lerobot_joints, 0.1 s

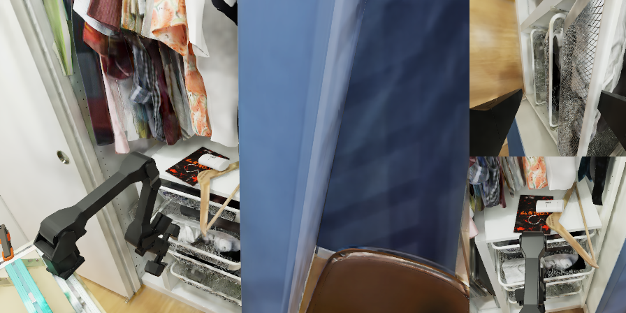R joints -10 173 51 61 -5 -99, 321 -43 -285, 50 0 -87, 87 0 50, 86. Camera -246 -594 674, 74 35 -57, 41 -91 -2
{"j1.pos": -10.0, "j2.pos": 172.7, "j3.pos": 51.2, "j4.pos": 61.2, "j5.pos": -5.1, "j6.pos": -98.7, "grip.pos": 100}

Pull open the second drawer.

{"j1.pos": -10.2, "j2.pos": 172.6, "j3.pos": 49.9, "j4.pos": 60.9, "j5.pos": -4.8, "j6.pos": -99.1, "grip.pos": 100}
